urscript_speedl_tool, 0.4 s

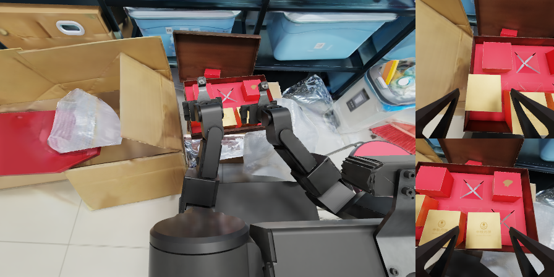R 186 610 373, -20 75 63, 97 8 22, 93. L -17 594 374, -19 76 62, 98 7 21, 93. Camera 1091, 2 93 38, 100 -2 0

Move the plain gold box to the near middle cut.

speedl(in_tool([-0.004, 0.000, 0.005, 0.00, -0.02, -0.01]), a=5) # right
rq_move(16) # right
speedl(in_tool([-0.001, 0.000, 0.000, 0.00, 0.00, 0.00]), a=5) # left
rq_move(16) # left
